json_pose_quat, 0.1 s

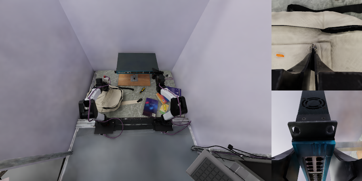R 474 -208 294, 100 -2 -2, -2 1 -100, 43. L 364 304 109, 66 -19 -73, -27 -96 1, 6. Camera -180 12 975, 51 -3 -86, -2 -100 3
{"right": {"position": [0.474, -0.208, 0.294], "rotation": [0.490, -0.498, 0.513, -0.499], "gripper": 0.043}, "left": {"position": [0.364, 0.304, 0.109], "rotation": [0.052, 0.922, -0.124, 0.364], "gripper": 0.006}}

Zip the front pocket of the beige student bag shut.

{"right": {"position": [0.453, -0.215, 0.294], "rotation": [0.475, -0.491, 0.523, -0.509], "gripper": 0.030}, "left": {"position": [0.362, 0.303, 0.108], "rotation": [0.052, 0.923, -0.126, 0.360], "gripper": 0.000}}
